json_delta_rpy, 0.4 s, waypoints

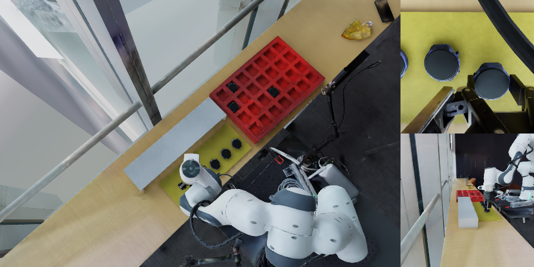R 496 264 43, 1 1 -100, -2 100 1, 48. Camera 341 362 1466, 20 -19 -96, -67 -74 1

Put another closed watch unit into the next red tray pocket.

{"arm": {"position": {"x": 35.9, "y": -158.3, "z": 46.6}, "rotation": {"roll": -0.7, "pitch": 0.7, "yaw": 0.8}, "grip": 0.09}}
